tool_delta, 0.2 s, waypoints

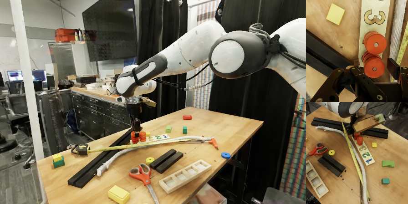R -105 347 744, 1 100 0, 33 0 -94, 52. Camera 406, -1 24 97, 100 4 0

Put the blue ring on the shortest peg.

R505507471500499500504
